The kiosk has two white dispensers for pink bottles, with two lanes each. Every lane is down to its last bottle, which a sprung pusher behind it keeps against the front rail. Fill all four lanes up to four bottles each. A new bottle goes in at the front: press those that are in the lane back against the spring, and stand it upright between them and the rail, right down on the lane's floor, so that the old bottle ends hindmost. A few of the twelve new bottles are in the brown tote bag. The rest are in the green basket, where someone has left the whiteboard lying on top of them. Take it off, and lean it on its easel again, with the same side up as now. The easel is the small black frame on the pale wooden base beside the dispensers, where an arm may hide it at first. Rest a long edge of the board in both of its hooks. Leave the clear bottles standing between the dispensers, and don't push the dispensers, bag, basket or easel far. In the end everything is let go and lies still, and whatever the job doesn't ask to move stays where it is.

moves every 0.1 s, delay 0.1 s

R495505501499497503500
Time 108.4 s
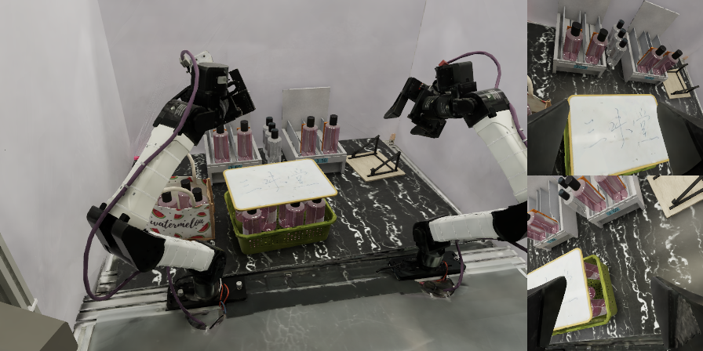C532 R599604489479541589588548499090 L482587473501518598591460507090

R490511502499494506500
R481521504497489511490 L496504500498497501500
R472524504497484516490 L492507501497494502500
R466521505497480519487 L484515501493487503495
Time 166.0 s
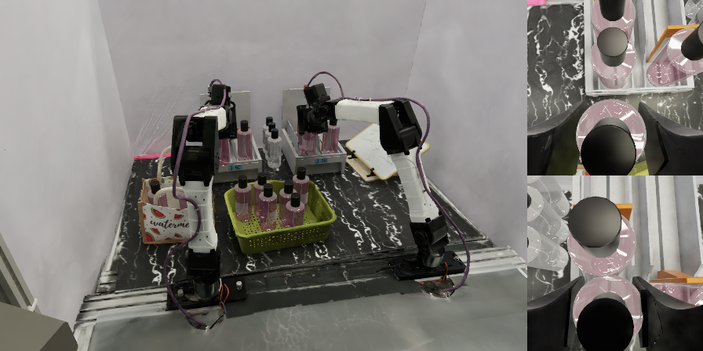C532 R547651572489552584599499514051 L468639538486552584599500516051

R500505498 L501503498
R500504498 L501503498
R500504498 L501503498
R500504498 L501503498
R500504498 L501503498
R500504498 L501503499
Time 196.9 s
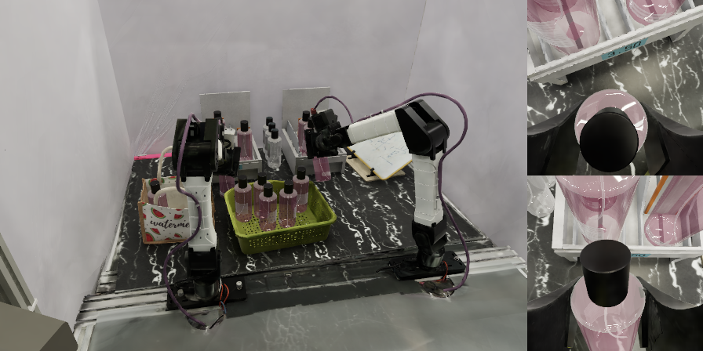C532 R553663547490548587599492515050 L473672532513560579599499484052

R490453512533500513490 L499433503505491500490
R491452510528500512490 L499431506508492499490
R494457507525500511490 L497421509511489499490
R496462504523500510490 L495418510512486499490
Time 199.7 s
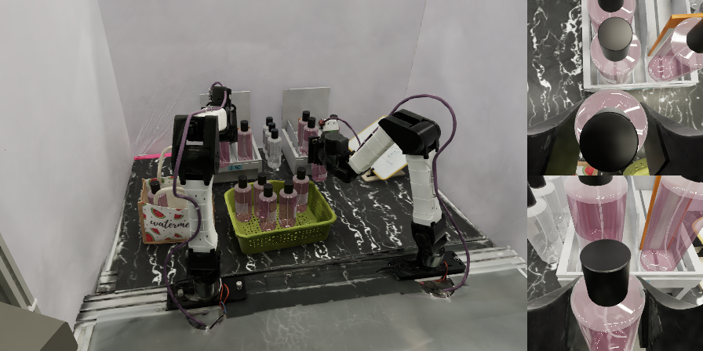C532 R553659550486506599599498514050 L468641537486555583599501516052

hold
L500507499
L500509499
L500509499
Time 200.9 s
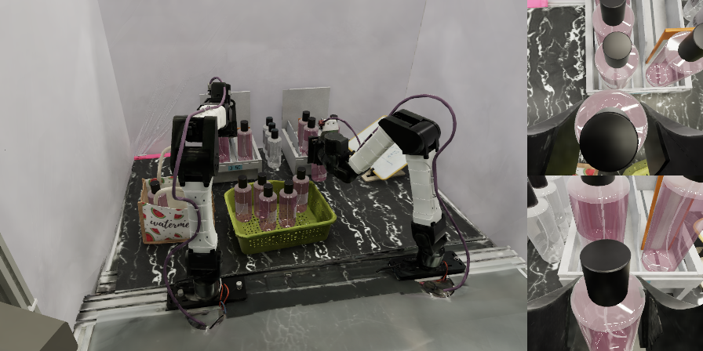C532 R553659550486506599599498515050 L468638537486552584599500516052

L501505500
L501503500
hold
R499498500
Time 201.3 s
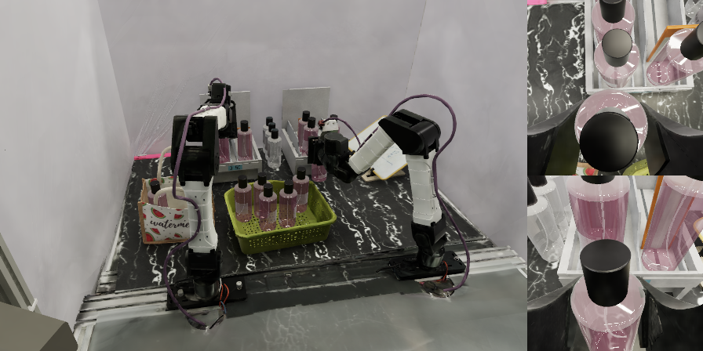C532 R553659550486506599599498515050 L468639537486553584599501516052

R499498500
R499501500501500501490
R500505500
R500512500502500501490
R500518499503500501490
R501523498504500501490
R502524496504500501490
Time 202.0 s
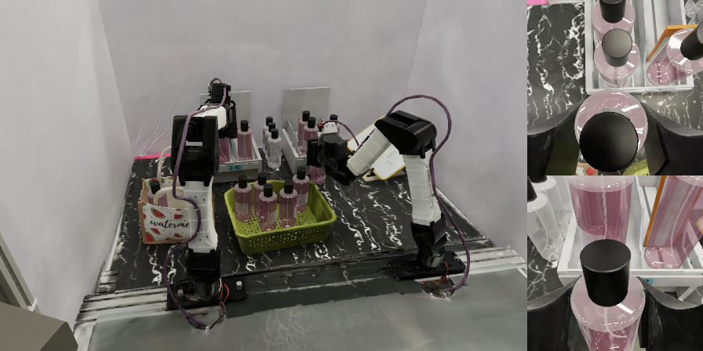C532 R552662550485506599599498515050 L468639537486553584599501516052

R504520495504500501490
R506517495504500501490
R506509495503501501490
R506505495
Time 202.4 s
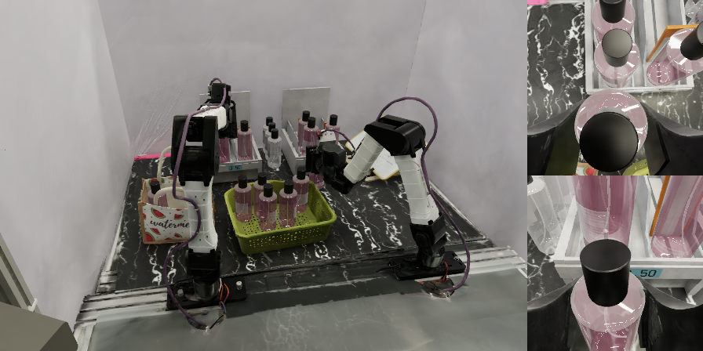C532 R551668550485503599599498515050 L468639537486553584599501516052

R506504495
R507505495
R507506495501501499514
R507507495500501499511
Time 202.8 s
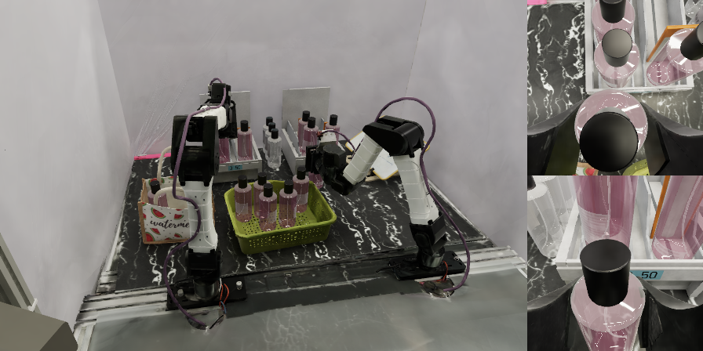C532 R551667550485501599599499515050 L468639537486553584599501516052

R506507496500501499510
R505511497498501497500
R505515497496501496500
R504515498496500496500
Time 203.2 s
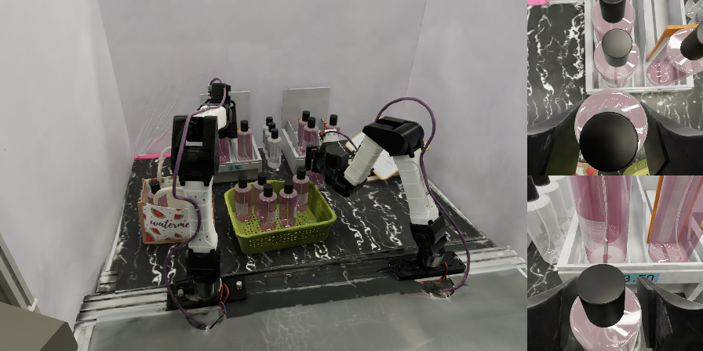C532 R552665550485497599599501515061 L468639537486553584599501516052

R502514498496500496500
R501512499496500497500
R501509500497500497500
R500506500498500498500
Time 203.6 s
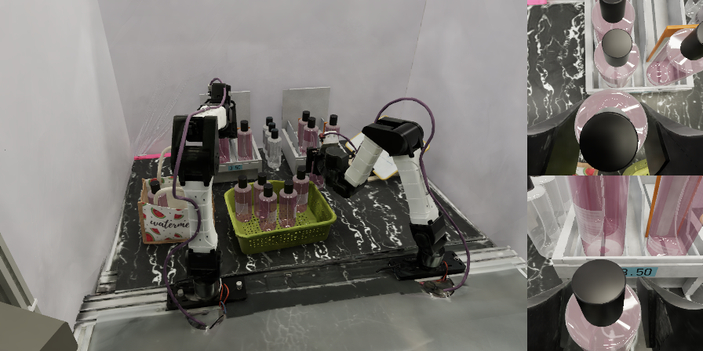C532 R553668549485499599599500515061 L468639537486553584599501516052

R500503500
hold
R500494500 L500502504
R500486501 L501504507
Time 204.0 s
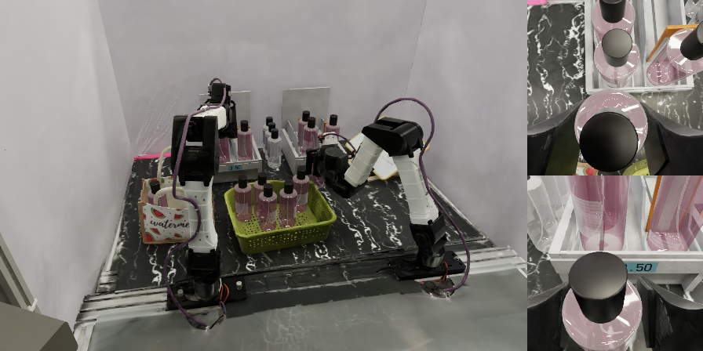C532 R553669549485501599599498515061 L468639537486553584599501516052

R500474500499500500509 L501506515
R499460500500500501509 L502505521
R499447498496500502508 L499498525503500500490
R499442497493500503500 L498488527505500499490
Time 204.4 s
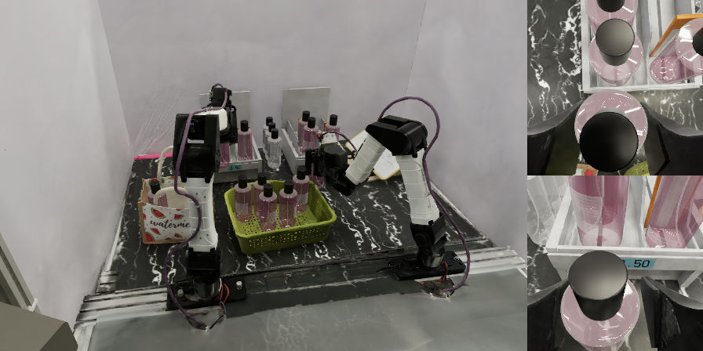C532 R554668548485506599599495515069 L468646539486558580599502516052

R498448494485500501500 L496478528508499499490
R499457490479500500500 L495475529509499499490
R501468486473500498500 L494477533509499500490
R503477482469500496500 L492478538510498500490
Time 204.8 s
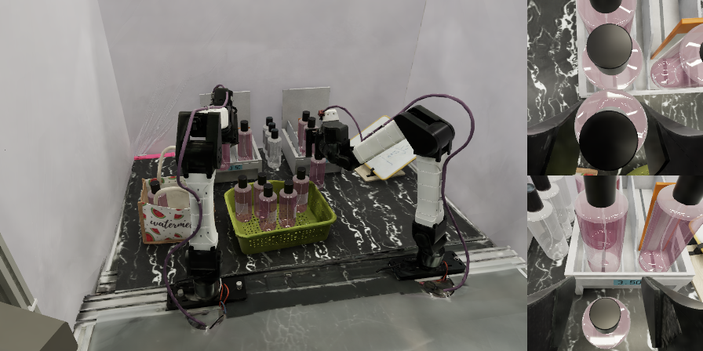C532 R553651547486516598599497515070 L468648542486561578599503516052

R505483479467500495500 L492479542512498500490
R508487478469500496500 L491480544513498499490
R509491479474500497500 L491480543515498499490
R509499482478500498496 L491481538513499499490
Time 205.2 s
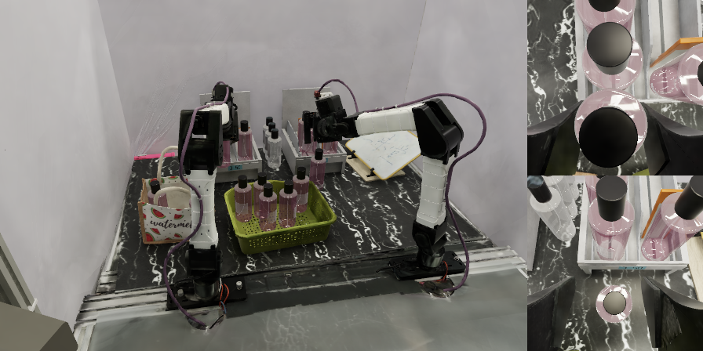C532 R551643544486541590599497516070 L468648547486562577599503516052

R509504487482501498500 L492481533512499500490
R507506493486501499500 L493481531511499500490
R504507497490501501500 L493481529510498500490
R502506500494501502500 L494482526510499500490
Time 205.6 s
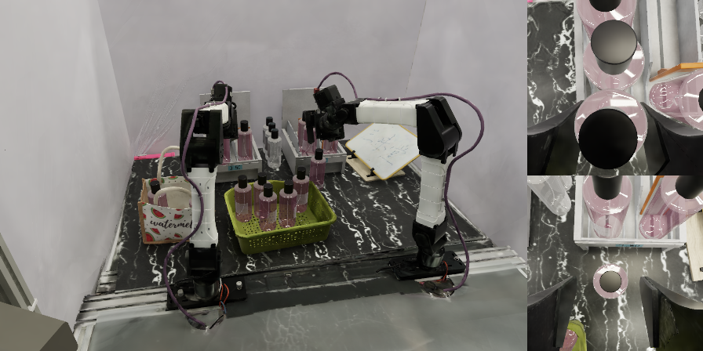C532 R553644540489556582598496517067 L467648552486561578599502516052

R500502503498501503500 L494482524510499500490
R498499506500501504500 L494482522510499500490
R498498506501501505500 L494482522510499500490
R498497506501501505500 L494482522510499500490
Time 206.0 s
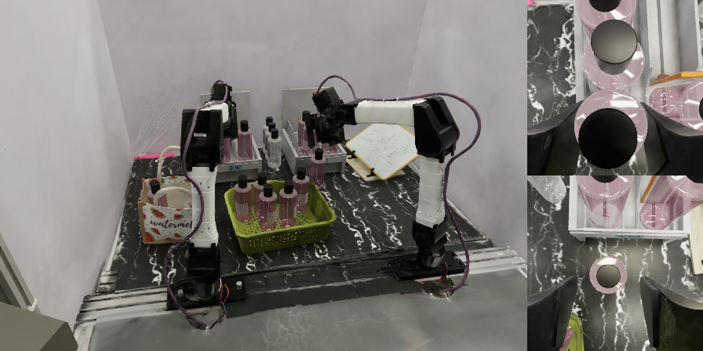C532 R554647540489560579598495517067 L467648553486560579599502517052

R499495506501502505500 L494482521510499500490
R499495506501502504500 L494482520510499500490
R499495506502502504500 L494482520510499500490
R499494506502502504500 L495482519509499500490
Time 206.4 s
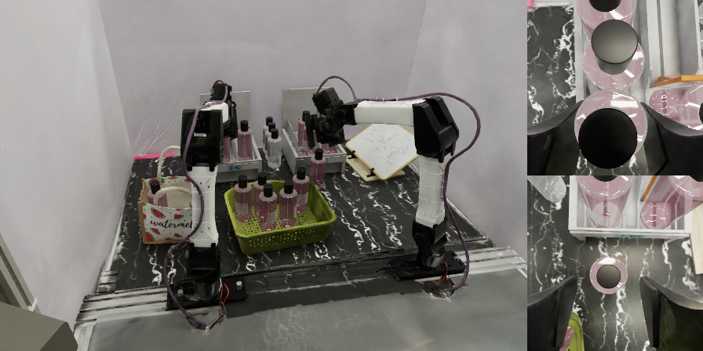C532 R554648540489561579598495517067 L467648554486560579599502517052

R499493505502501504500 L496482516509499500490
R498494504502501504500 L497482512508499500490
R497494503501500503500 L498482509508499500490
R498495501 L499482507507499500490
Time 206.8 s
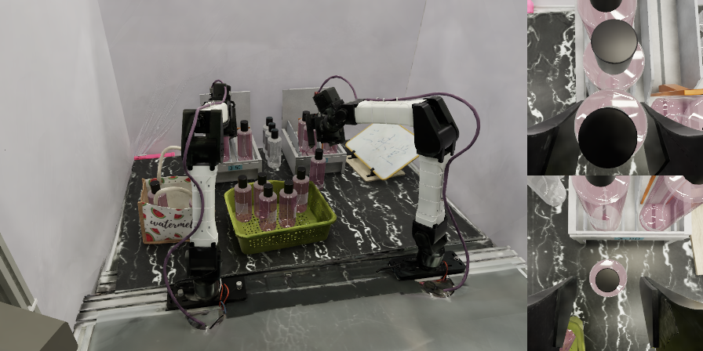C532 R554647541489560579599498516067 L466649557486559580599501517052

R498496501 L499482507507499500490
R499496501 L499483507507499500490
R500496501 L499483507507500500490
R500496501 L499483507507500501490
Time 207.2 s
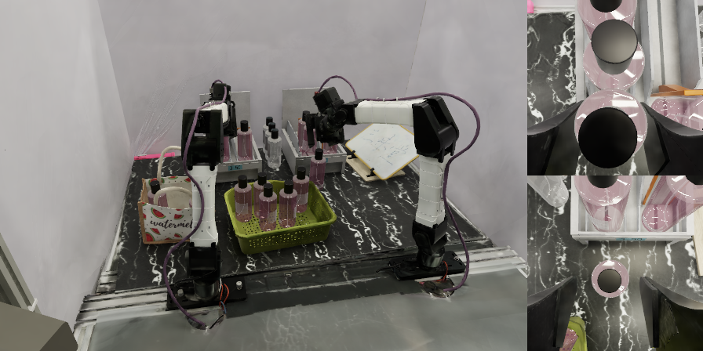C532 R553647541488560579599499516067 L466649557486558580599501517052

R500496501 L499484506506500501490
R500497501 L500486505505500500490
R500498500 L500487504504500500490
L500487504504500500490
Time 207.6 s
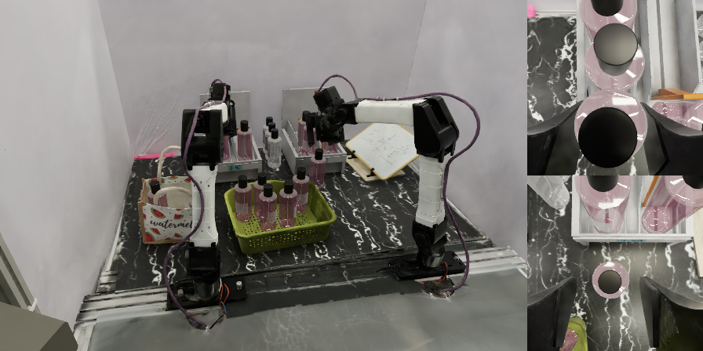C532 R553647541488559580599499516067 L465648558485557581598501517052

L501487504504500500490
L501489503504500500490
L501491502503500500490
L501492502503500500490
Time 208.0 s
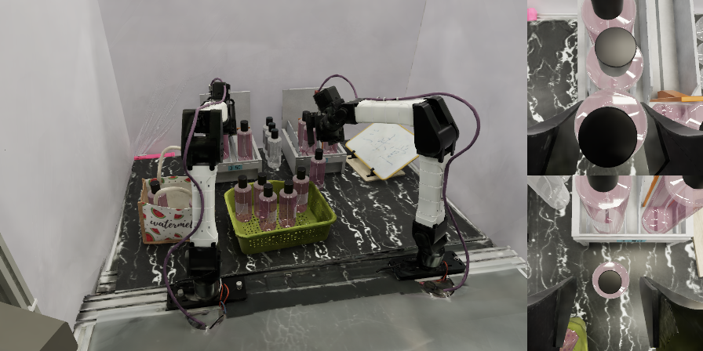C532 R553647541488559580599499516067 L465647558485556581598500517052

L501492502
L501492502
L501492502
L501492502
L501493502
L500493502
L501493502
L501493502
L500493502
L500494502
L501495502
L501497502
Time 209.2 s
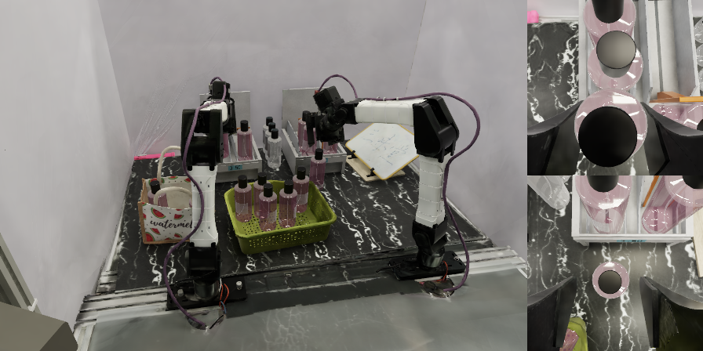C532 R553647541488559580599499516067 L465645558485555582598500518052

L501499502
L501499502
L501499502
L501499502
L501499502
hold
L500499502
L500502502
L501505502
L501511502
L501516502
L501517501
L501521500
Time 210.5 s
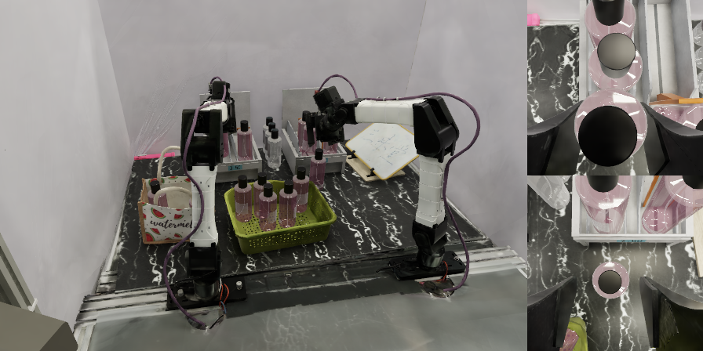C532 R553647541488559580599499516067 L465645559485554583598500518052

L501525500
L501528500
L501529499
L501530496497501500490
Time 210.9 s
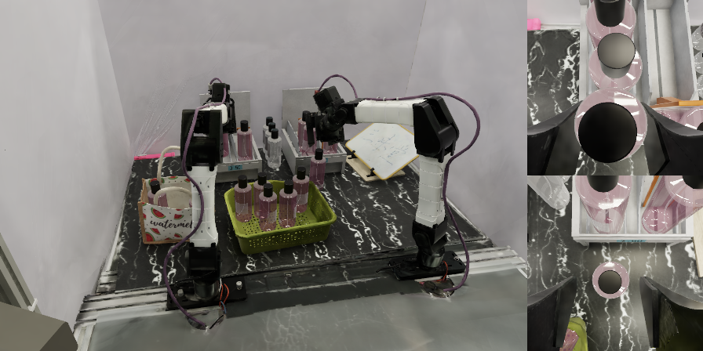C532 R553647541488559580599499516067 L465645559485551585598500518052

L501532493497501500490
L502533491496501500490
L503533489495501500490
L503533488495501501490
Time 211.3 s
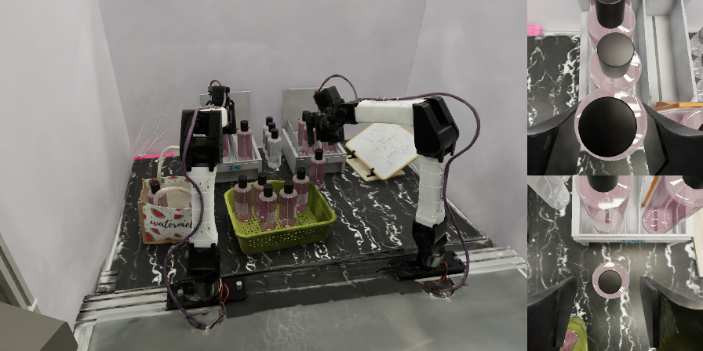C532 R553647541488559580599499516067 L465645560484546587598499518052

L502533488493501501490
L502533488492501501490
L502533489491501501490
L502533489491501501490
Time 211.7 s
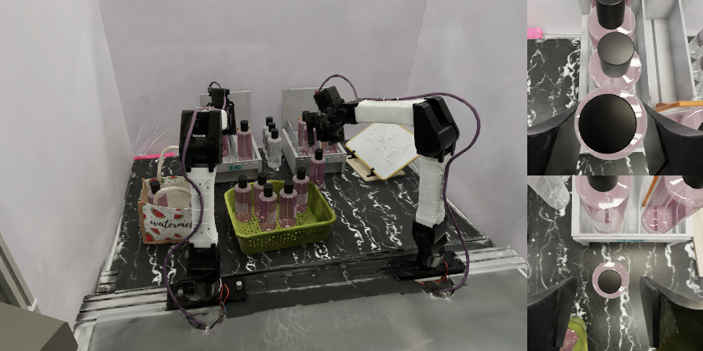C532 R553647541488559580599499516067 L465645559484544589598498518052

L502533489490501501490
L502534489490501500490
L502533489490501500490
L502530489490500500490
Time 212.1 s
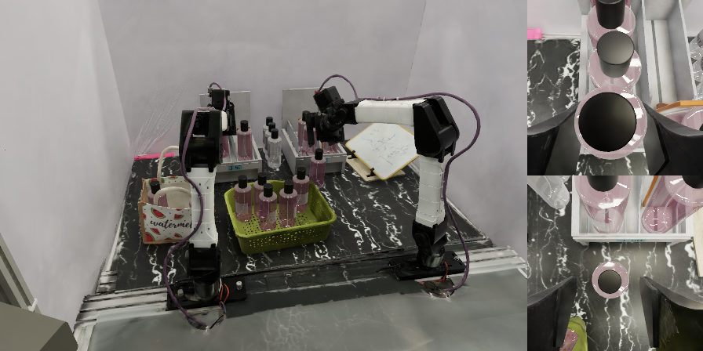C532 R553647541488559580599499516067 L465646559484543589598498518052

L502526490490500500490
L501520492492500500490
L500518493493500500490
L500517494493500500490
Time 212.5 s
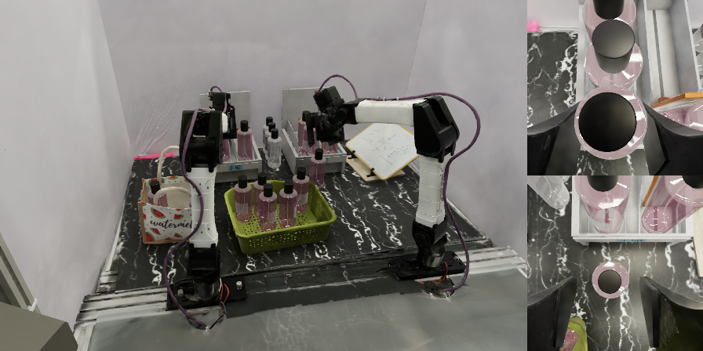C532 R553647541488559580599499516067 L465649558485546588598499518052

L499514495494500500490
L499511497496500500490
L500508499
L500506501
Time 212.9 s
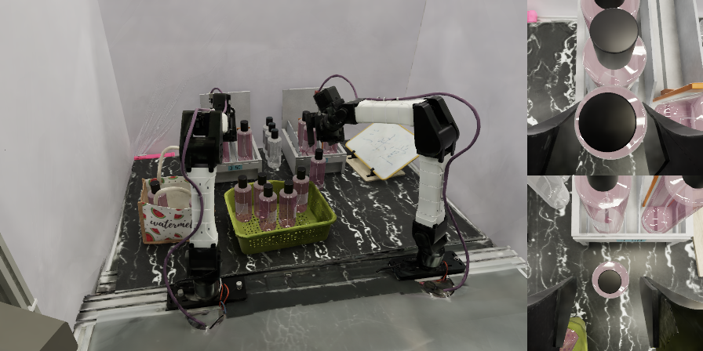C532 R553647541488559580599499516067 L465651556485549586598500518052

L500506501
L500506501
L500505501
L500505501
L500504501
L500502500
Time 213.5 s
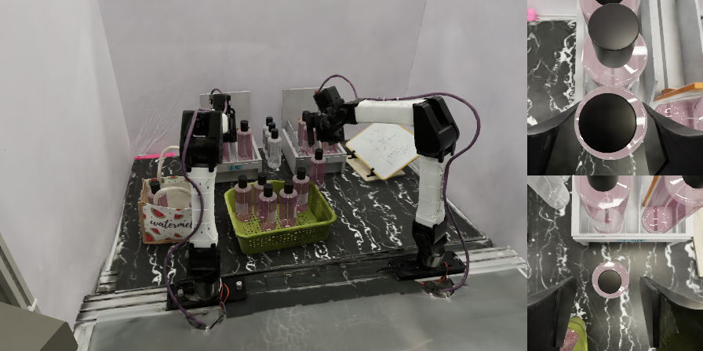C532 R553647541488559580599499516067 L465652556485550585598500518052

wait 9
R496505506503500502509
R492510511506500504509
R491524514506500504507
R491533515505500504500
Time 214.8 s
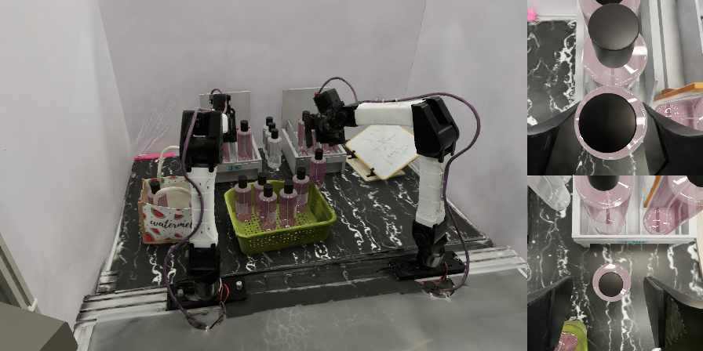C532 R553649542487558581599500516075 L465652556485550585598500518052

R492535515504500503500
R494543514502500501500 L500501500500500500520
R496549512500500499500 L501501500500500500520
R497548510499500498500 L501501501500500500519
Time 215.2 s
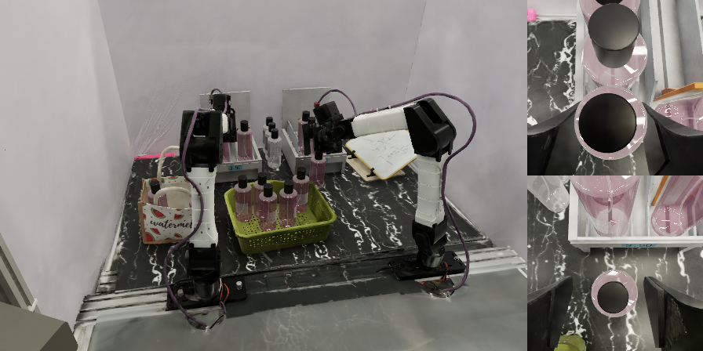C532 R552658544486555582599502516075 L465652557485549586598500518060

R500544505497500497500 L501501498
R503540501496500496500 L501499496
R503528501496500497500 L501499496
R502520502497500498500 L501499496
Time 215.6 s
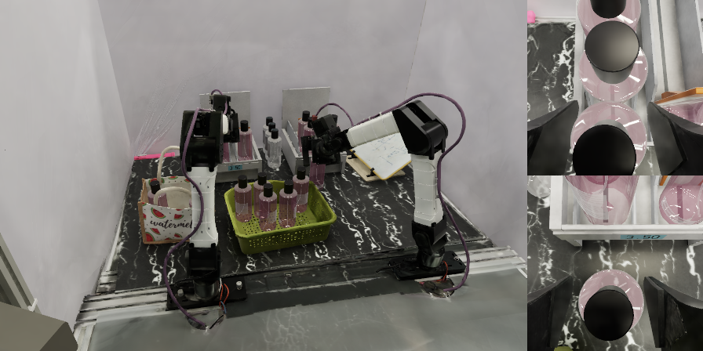C532 R552669544487557581599500516075 L465653558485549586598500518070

R500515502 L502494488
R500513502 L503490481
R500513502498500499460 L505481469
R500514501498500498460 L506466462
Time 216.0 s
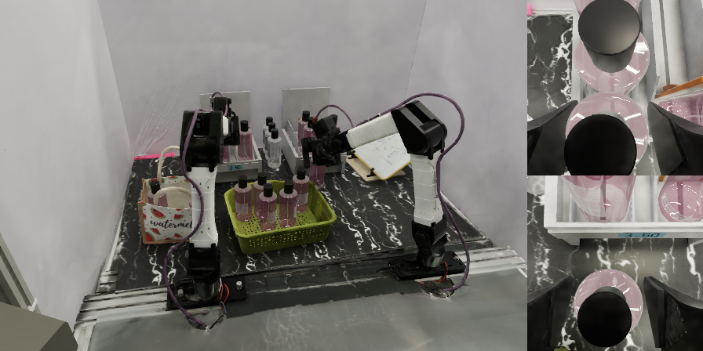C532 R553670544487557581599500515070 L466655555485552584598500517070

R500513501498500498460 L506458464503499500500
R500511500498500498460 L504460461503497500500
R500511500498500498460 L503470458500496500500
R501511499497500498460 L501484455496494499500
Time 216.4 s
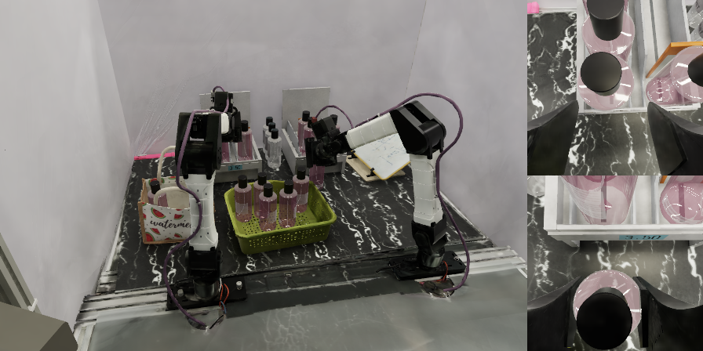C532 R552671545487557581599500515051 L469645544486550586599501516070

R501511498497500498490 L500489453493493498494
R501511498497500498490 L498491451492492497494
R501511498497500498490 L497494447490491497495
R502511498497500498490 L497497458492492498500
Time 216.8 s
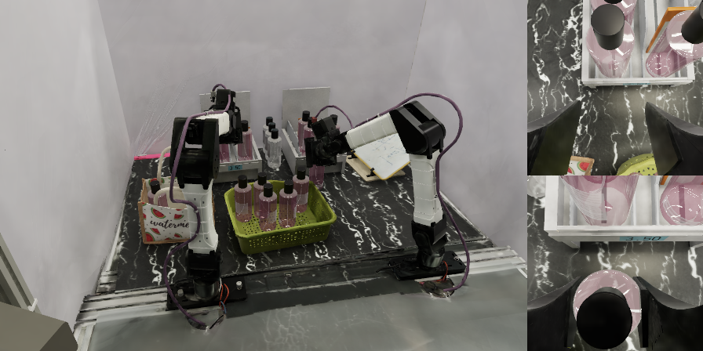C532 R552671545487556582599500516051 L470642532483554582598501520065

R501503497497500498490 L496498457491493498495
R501495497497499498490 L494500455490494498495
R501488496496499498490 L493501447488494497500
R501488496497499498490 L494498458491495498500
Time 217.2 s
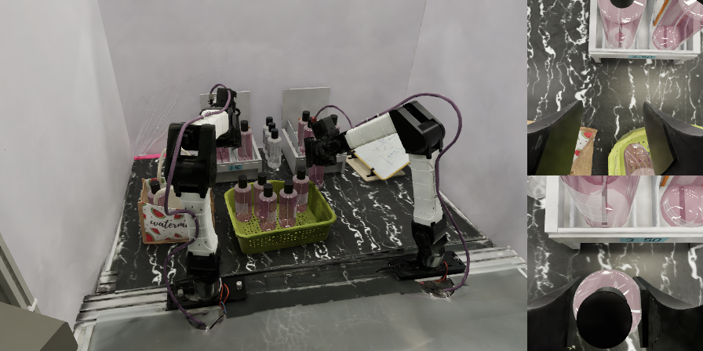C532 R552671546487557582599500515051 L470641521481561577597501524060

R499473495 L492497458491495497495
R496458496500499500490 L490500457490496497495
R493444497 L488502450488496497500
R492442500504499503490 L491500457490497497500
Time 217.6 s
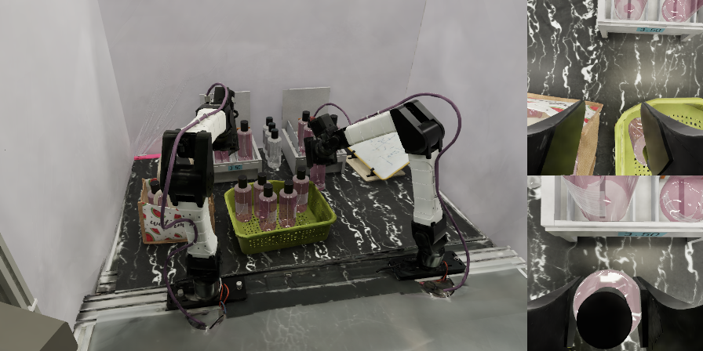C532 R553670544490562577599496516051 L469640510480567572597501525056

R489432504508499505490 L488499456490497496495
R487427504510498506490 L486501455489498496495
R485419504511497507490 L483502450487499495500
R485425504512497507490 L488501460490500496500
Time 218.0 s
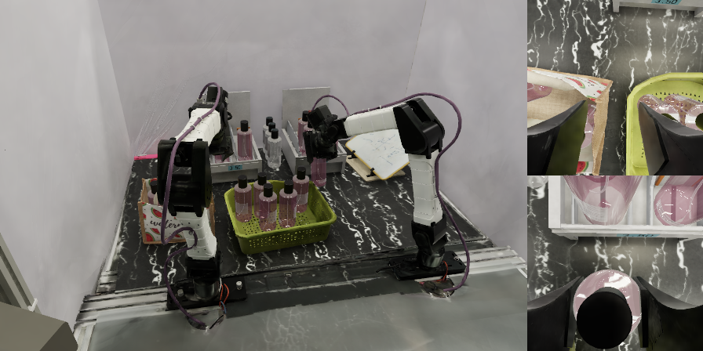C532 R552664544491565575598494517051 L465639499480573566596501528051

R488434503511498507490 L494502472492501498500
R492438502510499507490 L493503471492502498495
R494436504510499506490 L488503466491501498495
R493430507512499507490 L483500461491500497500
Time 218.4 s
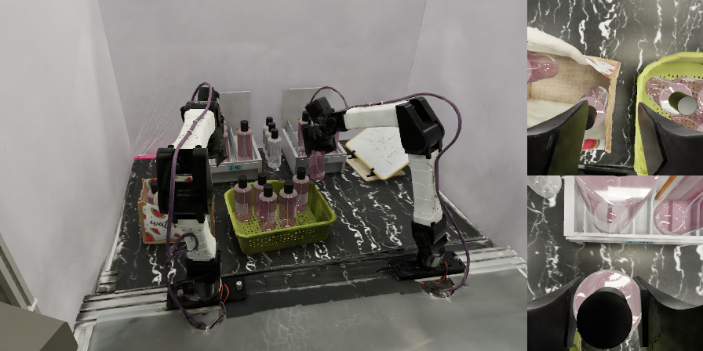C532 R551658545490565576598494518051 L461639491482577561596500529048

R492432508512499508490 L486499463491501498500
R495441507512499508490 L491505469492502498500
R498448506512499507490 L493509476492503498500
R498452506512498507490 L494510480494502498500
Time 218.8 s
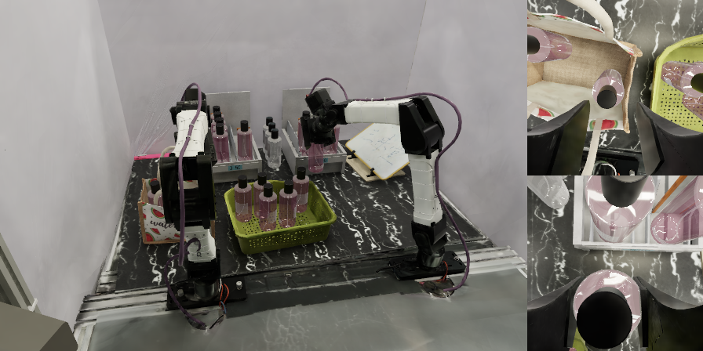C532 R549652546489563577598495518051 L456639483481581556595501531046

R497451506512498507490 L494509483495502498500
R497451506512499508490 L497507486496502498500
R498452507513499508490 L498507490497502498500
R499454508513500508490 L500508493498501499500
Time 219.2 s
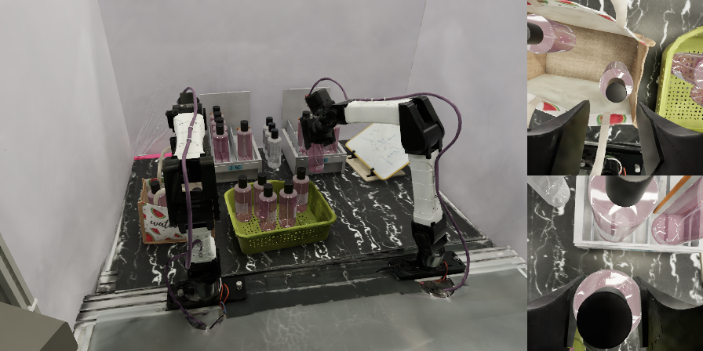C532 R549652546488563577598494520051 L454641479482583553595501531046

R500455509513500509490 L500510495
R501457508513500509490 L500508497
R500457507512500508490 L499503500
R499455506512500508490 L499499501
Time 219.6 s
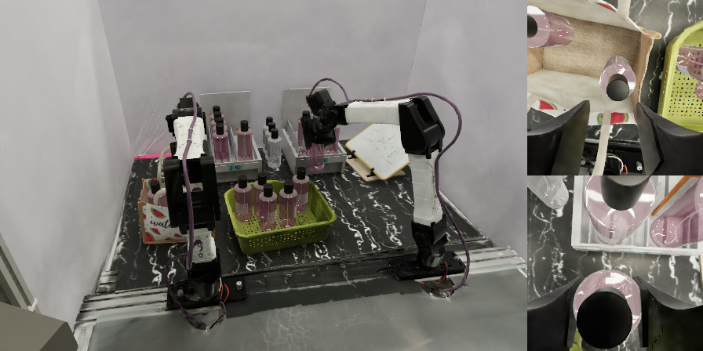C532 R550653547488563577598494520051 L454645478483585550595501531046

R497451506513499509490 L499497501
R497451506513500509490 L499497500
R497452505513500509490 L500498499
R497452505513500509490 L500498499
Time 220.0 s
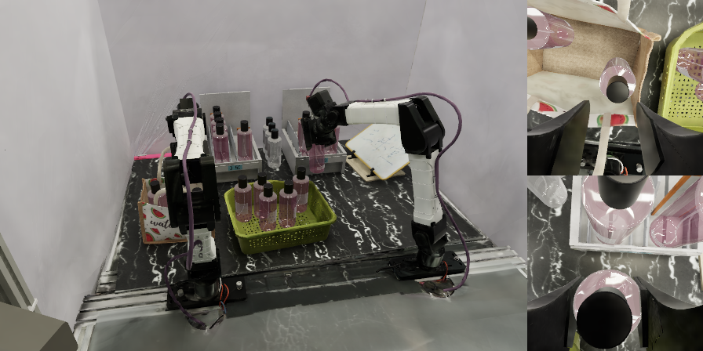C532 R550653547488562577598494521051 L454645478483584551595501531046

R498454504512500508490
R499460503510500507490
R500473502507500504490
R500488502503501502490
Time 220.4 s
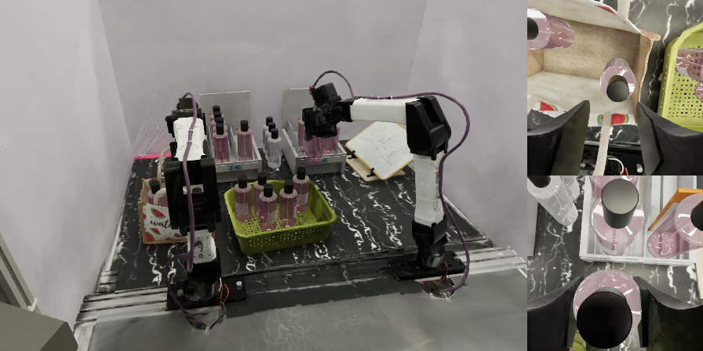C532 R549643548483554582598498521051 L454644478483584552595501530046

hold
R501506501
R501506501
R501506501
R500506501
R500505501
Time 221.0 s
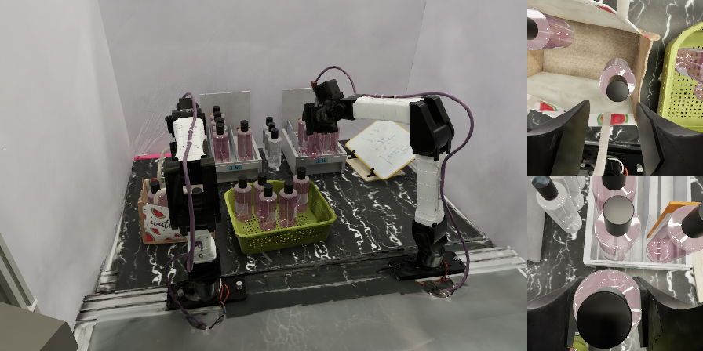C532 R549640548482551584598499521051 L454644478483584552595501530046

R500505501
R500505500
hold
R499498500
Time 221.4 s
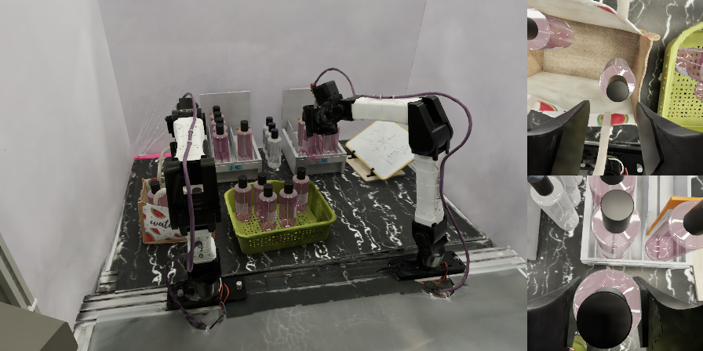C532 R550642548484553583598498520051 L454644478483584552595501530046

R499496501
R499496501
R499498500
hold
